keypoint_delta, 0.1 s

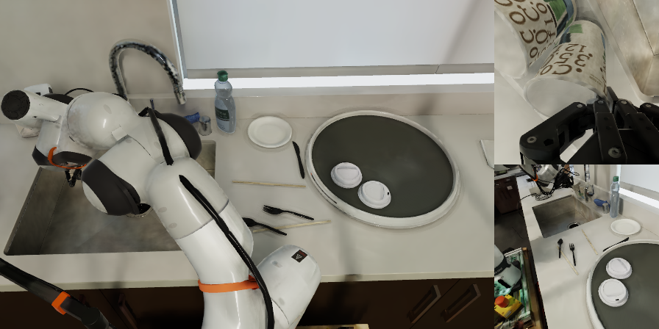R -564 827 870, -11 78 61, -51 48 -71, 7. Camera 913, 0 76 65, 100 0 0

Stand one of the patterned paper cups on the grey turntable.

R494477490502499500506495508
